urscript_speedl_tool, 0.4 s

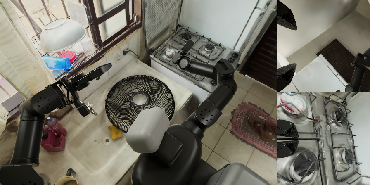R 343 1007 1032, 36 66 65, 74 21 -63, 6. L -108 538 516, 87 -24 44, -17 68 71, 80. Camera 1265, 0 82 58, 100 0 0

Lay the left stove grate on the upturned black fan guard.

speedl(in_tool([0.048, -0.013, -0.039, 0.01, 0.00, 0.01]), a=5) # right
rq_move(255) # right
speedl(in_tool([0.000, 0.000, 0.000, 0.00, 0.00, 0.00]), a=5) # left
rq_move(35) # left
